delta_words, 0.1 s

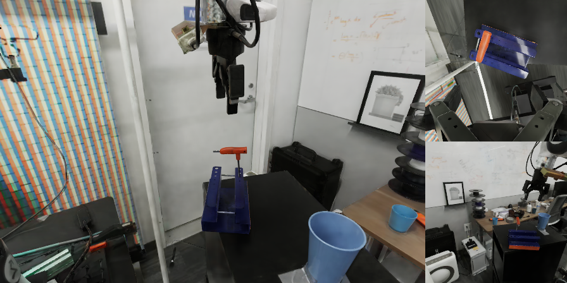R 28 131 493, 1 99 15, 23 14 -96, 88. Camera 439, -1 41 91, 100 2 0

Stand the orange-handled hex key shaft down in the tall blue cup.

R right 19 down 33 away 26 tipnear 4 cw 9 tipleft 1
